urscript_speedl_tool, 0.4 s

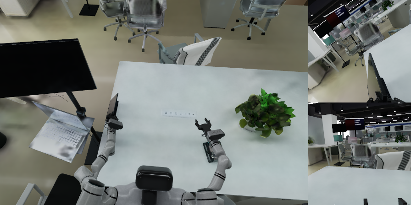R 349 1089 586, -22 26 94, 98 3 21, 64. L -279 1180 688, -13 28 95, 83 55 -5, 8. Camera 1321, 2 83 56, 100 -3 0

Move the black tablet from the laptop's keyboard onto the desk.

speedl(in_tool([0.000, 0.000, 0.000, 0.00, 0.00, 0.00]), a=5) # right
rq_move(0) # right
speedl(in_tool([-0.029, 0.029, 0.058, 0.00, -0.02, -0.01]), a=5) # left
rq_move(255) # left
